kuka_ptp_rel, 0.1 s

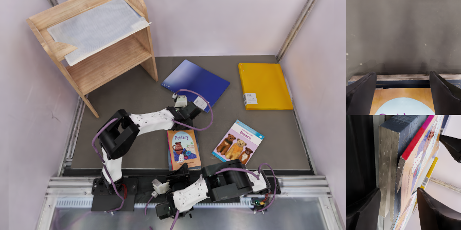R joints 105 124 67 -49 64 16, 72 -3 23, 89 11 -44, 43 10 90, 43. L joints -53 110 71 -30 -27 -50, 287 14 32, 55 1 -83, 4 -100 1, 63. Camera -166 12 954, 48 4 -87, 0 -100 -4

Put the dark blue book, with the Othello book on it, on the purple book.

R: PTP_REL {A1 0.19, A2 0.95, A3 0.24, A4 -1.23, A5 0.69, A6 1.98}
R: GRIP(36.9)
L: PTP_REL {A1 0.01, A2 -0.06, A3 -0.06, A4 0.04, A5 -0.08, A6 -0.15}
L: GRIP(62.7)
